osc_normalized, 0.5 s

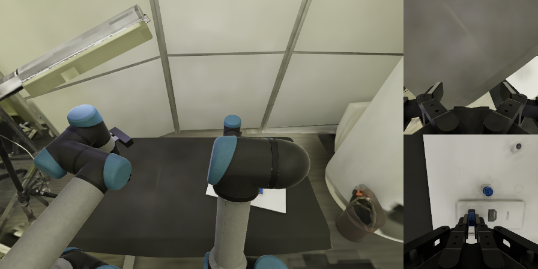R 560 -206 51, 0 0 -100, -32 -95 0, 9. L 331 247 320, 2 -2 -100, -66 -75 0, 85. Camera -113 -48 970, 69 -2 -72, -5 -100 -2

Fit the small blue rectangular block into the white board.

[0.000, 0.000, -0.007, 0.000, 0.000, 0.000, 1.00, 0.000, 0.000, 0.000, 0.000, 0.000, 0.000, -1.00]
